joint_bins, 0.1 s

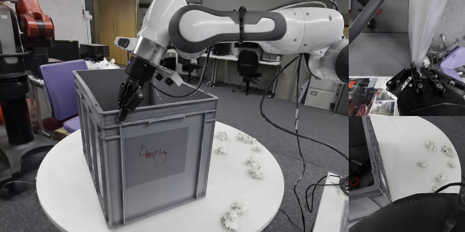R joints 29 39 10 -58 9 119 -35, 657 511 406, 17 40 -90, -92 40 1, 16. Camera 185 886 649, 56 -74 -37, -78 -62 5

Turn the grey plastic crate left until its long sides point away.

125 118 129 114 133 131 121 0
